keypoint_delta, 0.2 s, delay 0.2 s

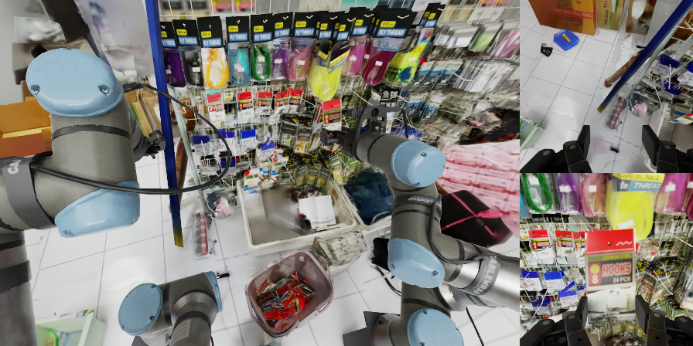R 234 398 527, -17 42 89, 98 0 18, 59. L -282 369 357, -30 83 47, 80 -5 60, 64. Camera 1274, 2 75 66, 100 -2 0

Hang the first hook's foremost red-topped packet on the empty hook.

R505508509510502501492501497 L500500500503500503496500497
